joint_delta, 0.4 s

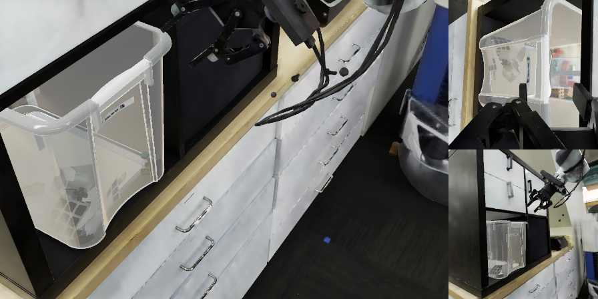R joints 2 -5 -10 -112 44 140 44, 680 -26 402, 64 37 -67, 71 3 70, 53. Camera 306 468 784, 39 -62 -68, -85 -53 0

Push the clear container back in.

R500503499506501497499499
